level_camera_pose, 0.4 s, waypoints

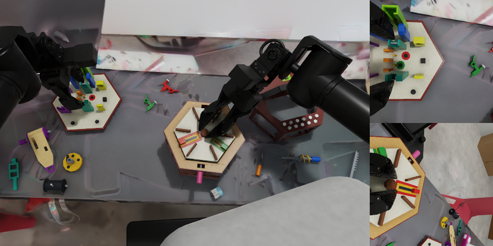R 53 768 230, -61 63 -48, -62 1 79, 20. L -303 846 367, 17 98 -2, 7 -3 -100, 73. Camera 914, 0 95 31, 100 0 0
R513692307439563452438501579020 L424711342517598498507497400073

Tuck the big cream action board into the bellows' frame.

R513693307439563452438501579000 L424711342517598498507497400031
